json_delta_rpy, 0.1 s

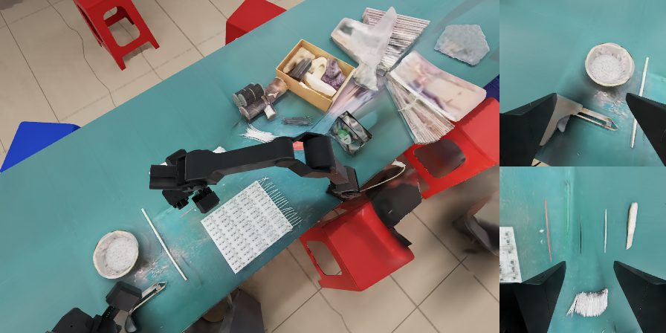R 405 -48 88, 35 3 -94, 89 -33 32, 60. L 361 314 162, 59 0 -81, 1 -100 1, 86. Camera 150 3 785, 18 -27 -95, -84 -55 -1

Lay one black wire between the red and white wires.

{"right": {"position": {"x": -6.1, "y": -12.4, "z": 8.2}, "rotation": {"roll": 1.1, "pitch": -0.8, "yaw": 0.7}, "grip": 0.94}, "left": {"grip": 1.00}}
